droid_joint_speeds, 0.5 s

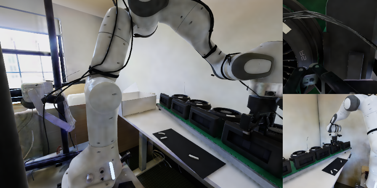R joints -2 16 -30 -116 11 130 -114, 507 -304 133, 0 0 -100, -97 24 0, 78. Camera -75 -438 381, 48 85 -20, 87 -49 1

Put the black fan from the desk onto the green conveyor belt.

[0.01, -0.03, -0.01, -0.01, -0.02, -0.02, 0.01, 0.00]
